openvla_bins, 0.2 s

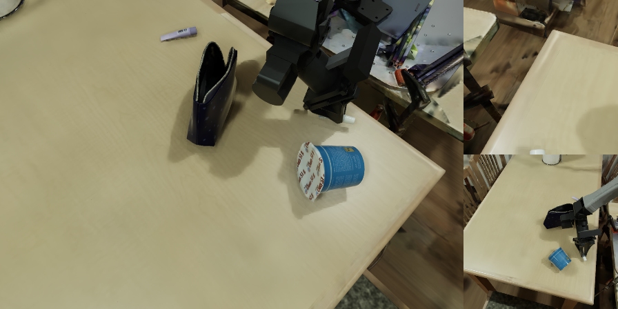R 208 -77 608, 75 53 39, -40 84 -36, 15. Camera 542, -2 -44 -90

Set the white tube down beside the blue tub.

128 129 130 128 128 128 29
